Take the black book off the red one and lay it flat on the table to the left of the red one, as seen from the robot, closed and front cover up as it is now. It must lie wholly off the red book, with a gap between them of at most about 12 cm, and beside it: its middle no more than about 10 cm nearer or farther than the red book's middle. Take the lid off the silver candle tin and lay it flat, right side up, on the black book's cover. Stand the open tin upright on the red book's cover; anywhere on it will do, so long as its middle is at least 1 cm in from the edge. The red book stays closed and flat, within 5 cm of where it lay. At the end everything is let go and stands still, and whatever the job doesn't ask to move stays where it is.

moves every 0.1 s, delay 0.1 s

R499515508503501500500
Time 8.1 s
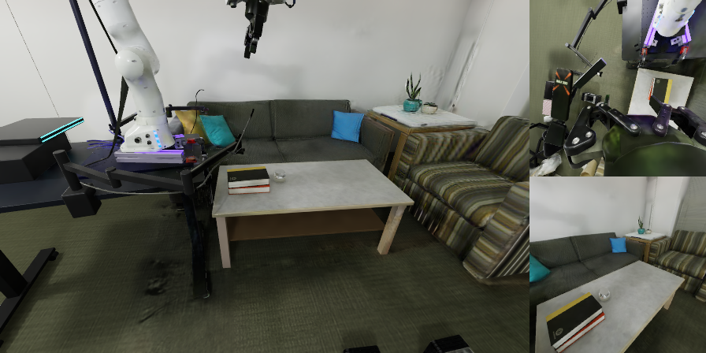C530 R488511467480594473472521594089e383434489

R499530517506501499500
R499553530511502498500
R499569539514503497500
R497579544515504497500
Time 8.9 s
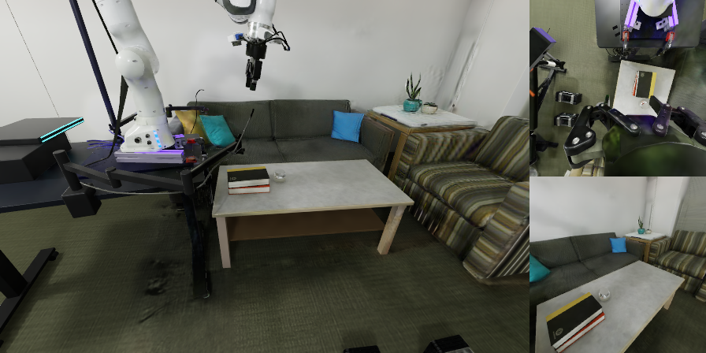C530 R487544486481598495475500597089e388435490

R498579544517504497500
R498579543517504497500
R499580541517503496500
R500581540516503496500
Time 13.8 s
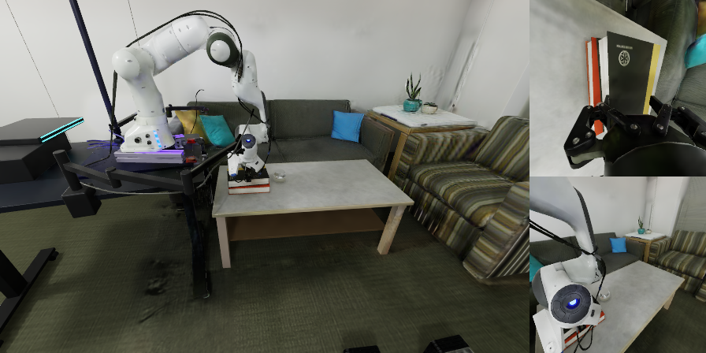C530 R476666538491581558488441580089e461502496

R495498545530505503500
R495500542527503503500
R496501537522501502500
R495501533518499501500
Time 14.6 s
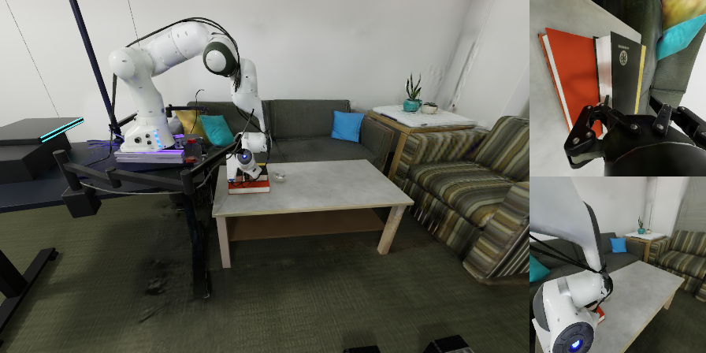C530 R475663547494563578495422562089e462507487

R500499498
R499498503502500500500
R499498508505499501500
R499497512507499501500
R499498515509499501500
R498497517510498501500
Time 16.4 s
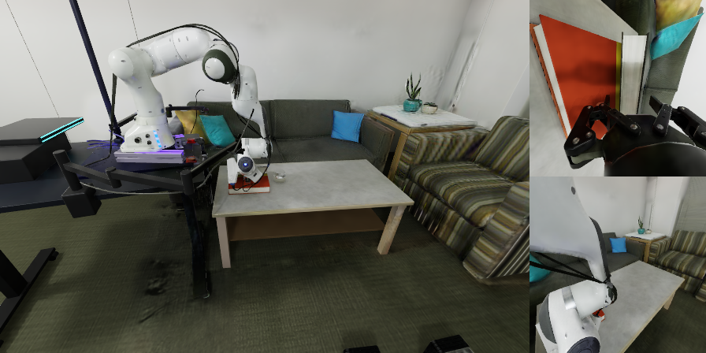C530 R476665547494556583495417556089e462513484

R497504498503498502500
R497505498502499502500
R498504499
R499502500
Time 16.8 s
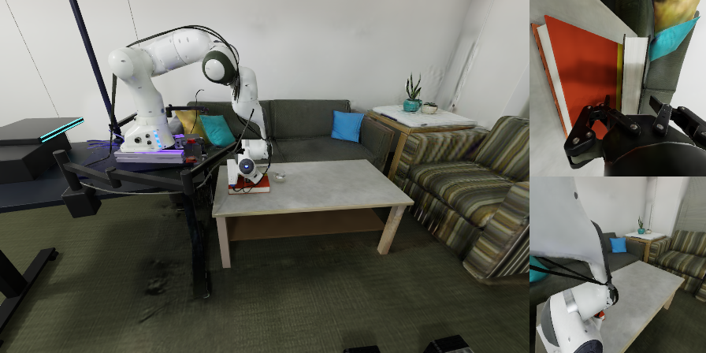C530 R476666547492554584495416554089e462515484

hold
hold
hold
hold
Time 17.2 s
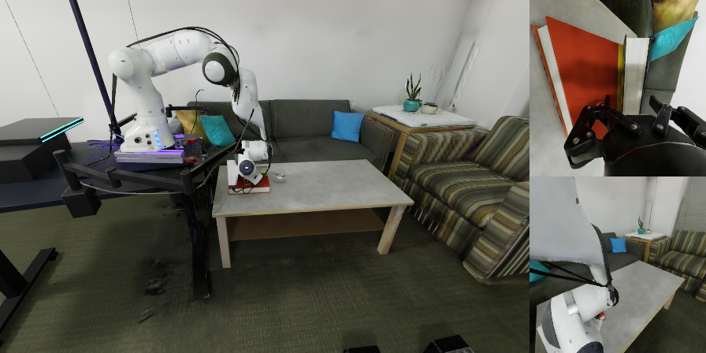C530 R475667547492554584495416553089e462516484

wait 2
R500499506498500500500
R501499513495500499500
R502499519493500499500
R502500523490500499500
R501500524490500499500
R500500523491500499500
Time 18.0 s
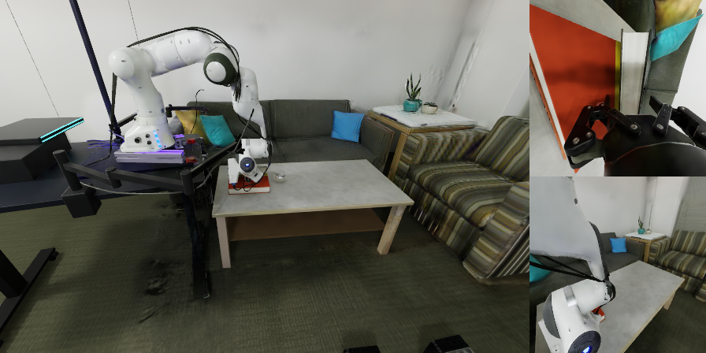C530 R476667552492556582494417556089e463515486

R499500522494501499500
R498501520496501500500
R497501521500502500500
R497502524503502500500
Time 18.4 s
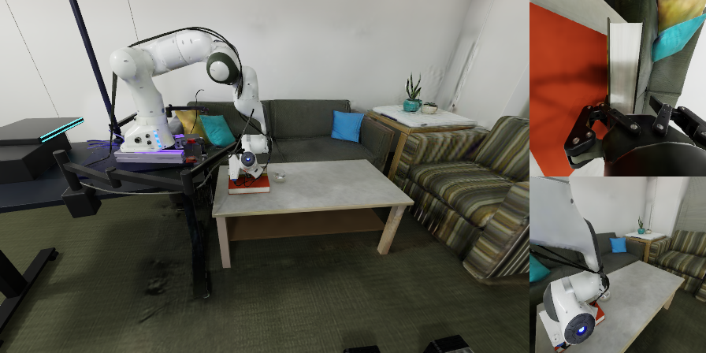C530 R475667559491558581494419558089e463515491

R496502531505502500500
R495501540506502500500
R495499548505502500500
R495498551504502499500
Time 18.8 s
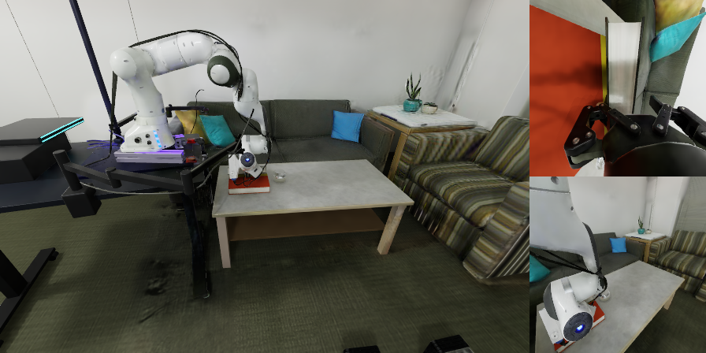C530 R474667564491556583495417555089e463517492

R496501550500501499500
R497504546497501498500
R497510540493500497500
R497513535491501497500
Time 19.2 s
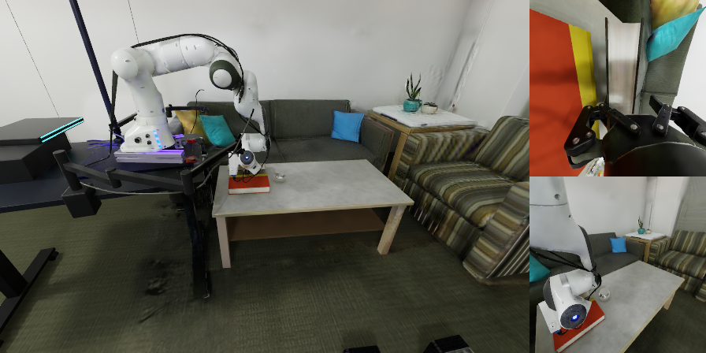C530 R473667575491554583496416554089e462519497

R498515529488501497500
R498517524487501497500
R498517520487500497500
R499517517487500497500
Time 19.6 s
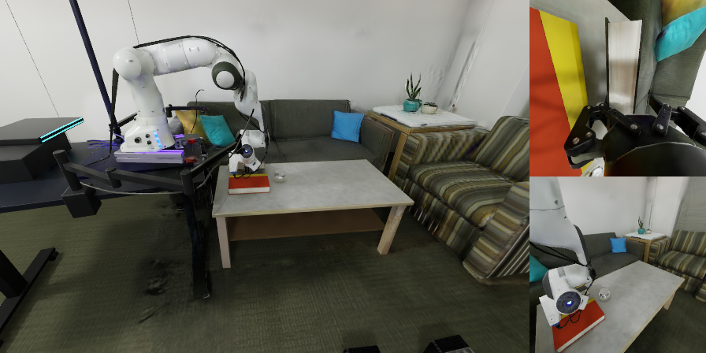C530 R472671582491563577495422563089e462521505

R499516515486500497500
R499515513486501497500
R498515512486501497500
R498514512487501498500
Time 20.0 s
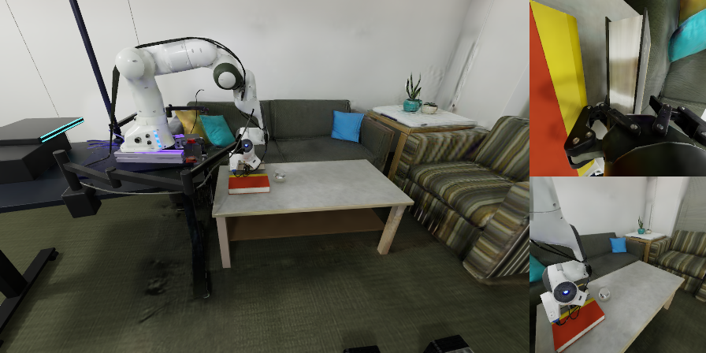C530 R472676583493573568493431572089e460522512

R497510511491500498500
R497506510494500499500e494503519
R498504509497501499500e495503514
R498503506497502500500
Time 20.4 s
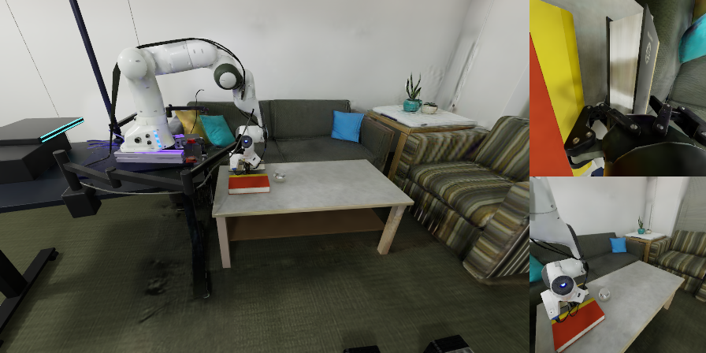C530 R472678585493578562491437577089e458522517

R498502505497502500500
R498501505
R498500505
R498500504
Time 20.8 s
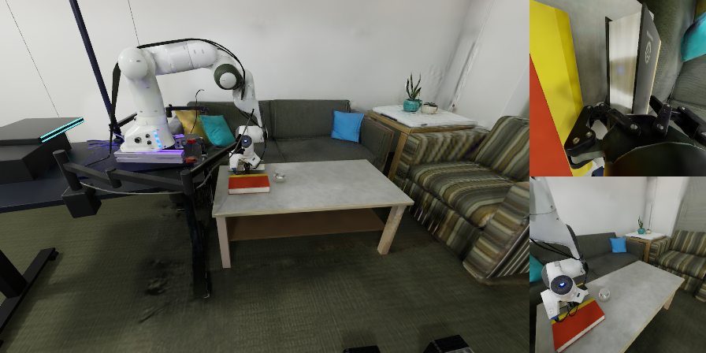C530 R472679586494579561493438578089e458523519

R499500502
hold
hold
R501499498
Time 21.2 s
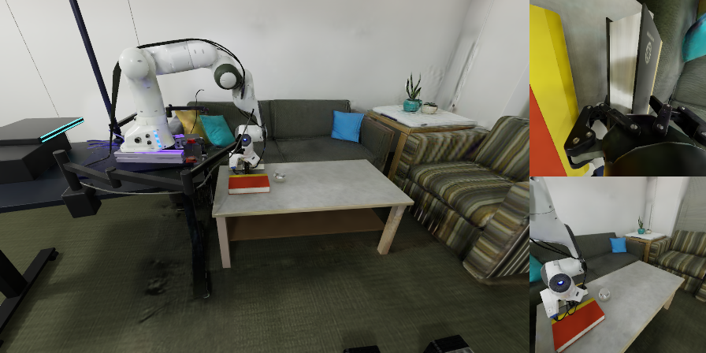C530 R471679587494580560493439579089e457523521

R501499498
R501500494496499499500
R502502490491499499500
R502502487488499498500
R502500488487500498500
R503498488489500499500
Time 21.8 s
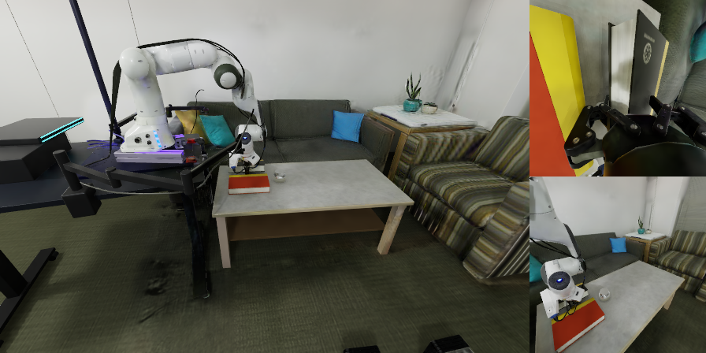C530 R472681584495584554492446584089e457523522

R503496487492500499500
R504492486494500500500
R505488485495501500500
R504477484496501500500
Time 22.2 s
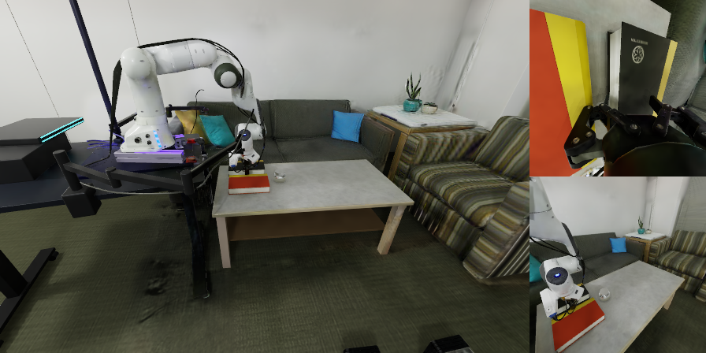C530 R472681581496588547491453588089e456522525

R501468483497501501500
R501448484
R503431485e500430488
R524437479497500502500e500437485
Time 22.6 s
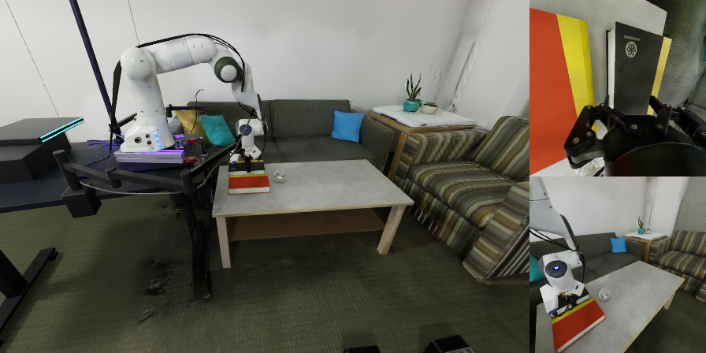C530 R476672579498589545491455589089e456513524

R522452480497500502500
R538467474494500502500
R550484468491500502500
R563493464488500502500
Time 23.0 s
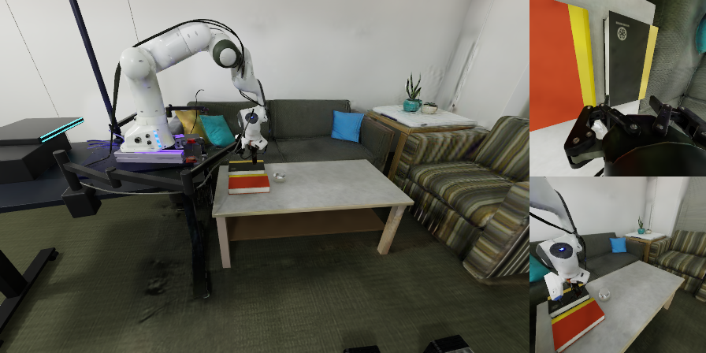C530 R487660576499591542490458590089e455502523

R570502466481500502500
R573507470475500501500
R572515474468500500500
R570523476464500499500
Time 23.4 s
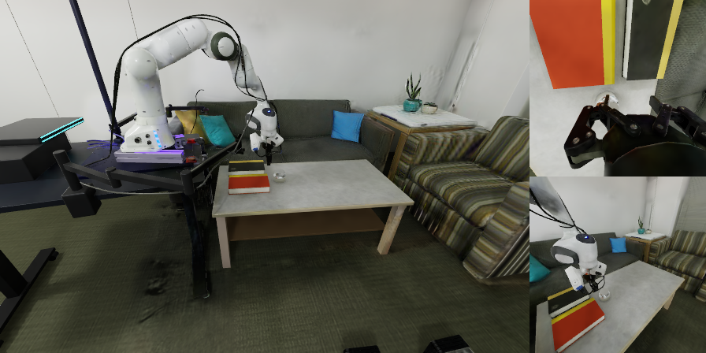C530 R510658566499596527491473596089e450502533

R547527481472500499500
R526529484482499499500
R510527483490499501500
R503521480494500502500
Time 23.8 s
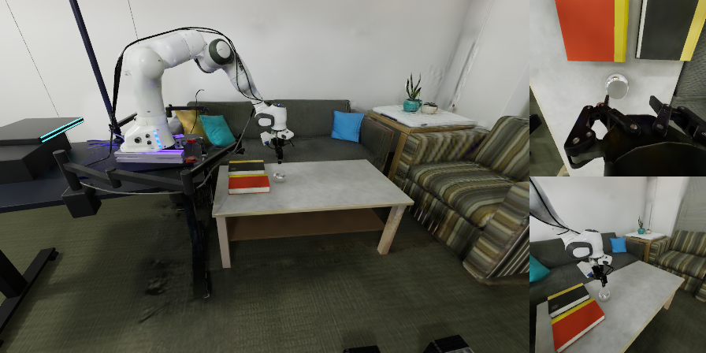C530 R524660565502600504490496599089e442513546

R502514481495500503500
R500509484496501503500
R499507489497501503500
R499506493
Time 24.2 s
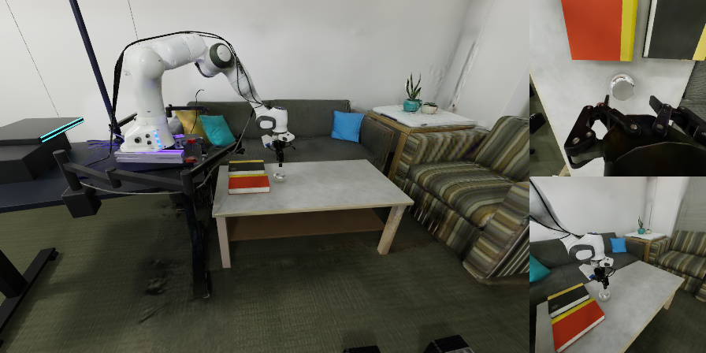C530 R525663562501600500490500600089e442517546

R499504497
R499502499
hold
hold
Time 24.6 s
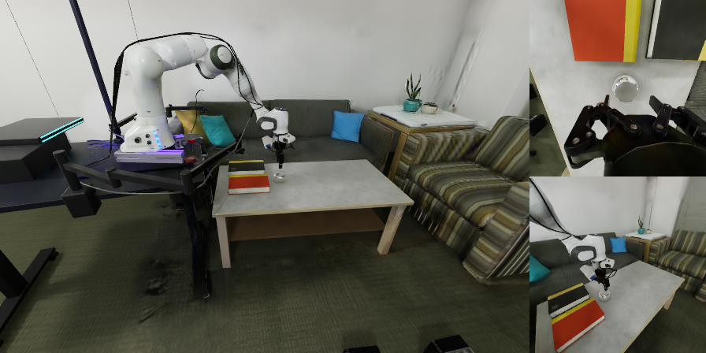C530 R525664560500600499491501600089e443519545

R499499501
R499499501
R499499501
R499499501
R499499501
R499499501
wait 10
R502509499
R504520498
R505527498
R507533498
R507533498
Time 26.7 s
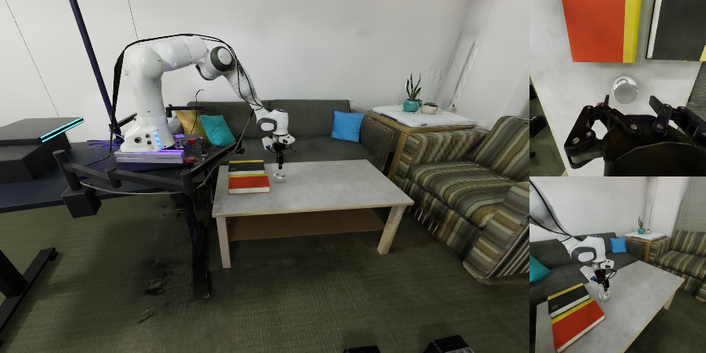C530 R524667561499600499491501600089e443521545

R507531499
R507523500
R507516500
R507511500
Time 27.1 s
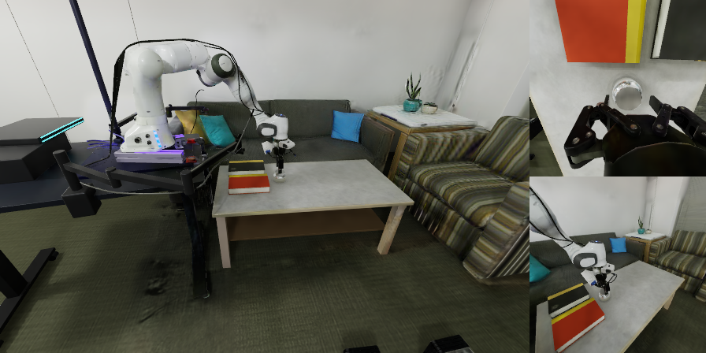C530 R525673560499600498491502600089e443527544

R506508500
R505507500
R504507499
R503506499
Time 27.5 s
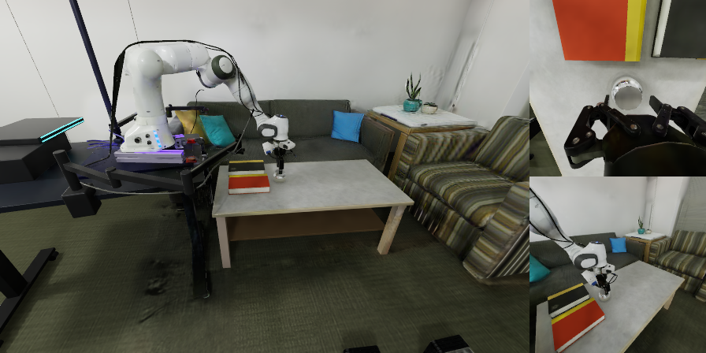C530 R526674560500600499491501600089e443529543

R502505499
R501503500
hold
hold
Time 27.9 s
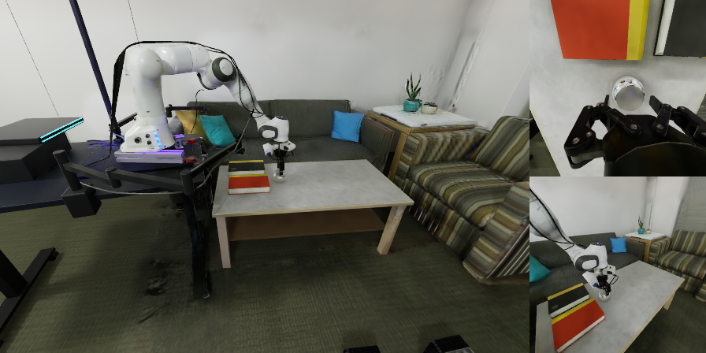C530 R526676560500600499491501600089e444530542

hold
hold
hold
hold
R499499499500500500460
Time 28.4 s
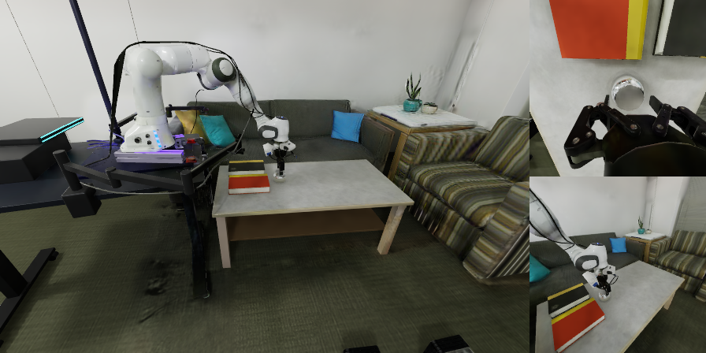C530 R526676560500600499491501600089e444531542

R499499499500500500460
R499499499500500500460
R499499499500500500460
R499499499500500500460
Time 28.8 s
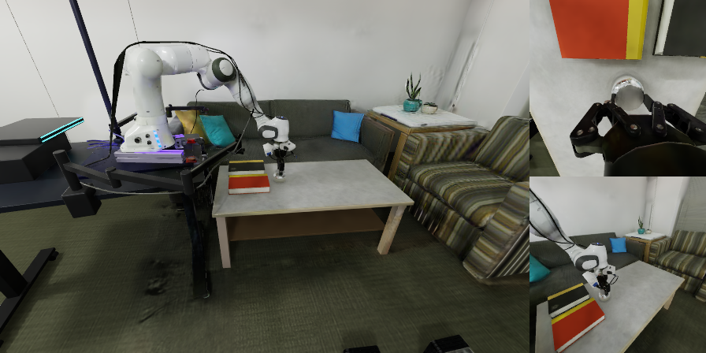C530 R526676560500600499491501600065e444531542

R499499499500500500460
R499499499500500500460
R499499499500500500460
hold
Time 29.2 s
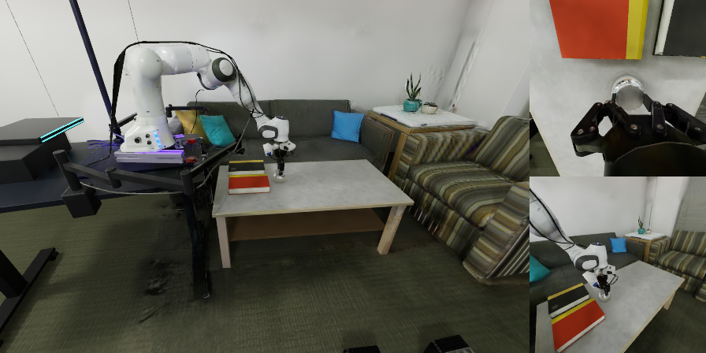C530 R526676560500600499491501600064e444530542

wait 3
R499490500
R500480500
R492469506
R484461512
R461468527
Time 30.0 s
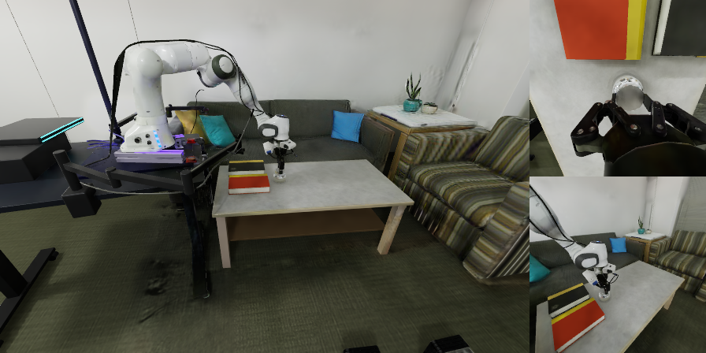C530 R526672560500600499492501600064e443526544

R441478539
R426488546
R420493546e464466534
R421494544e463470531
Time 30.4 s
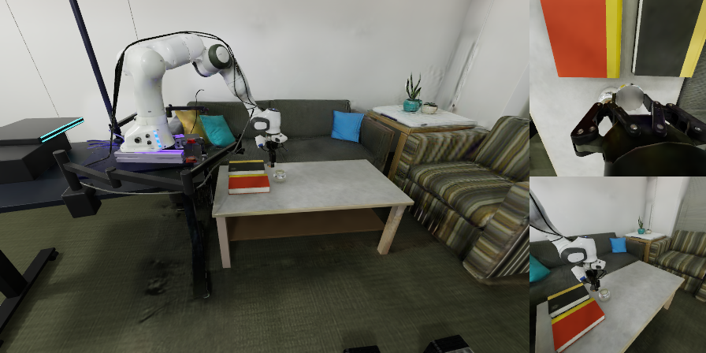C530 R510667572498600500489500599064e437516551

R424493542
R435498536
R445505532500502498490
R469516519500503498490
